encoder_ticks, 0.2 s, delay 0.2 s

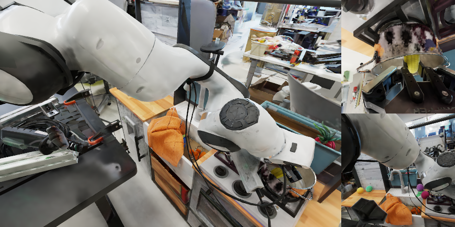R joints -41 90 14 -45 28 178 -42, 716 -520 196, 64 -29 -71, 51 86 10, 27. Camera 238 -545 633, 50 63 -60, 79 -62 1
1583,3072,2212,1534,2372,4073,1575,27

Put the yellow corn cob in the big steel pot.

1584,3067,2210,1531,2372,4074,1578,0
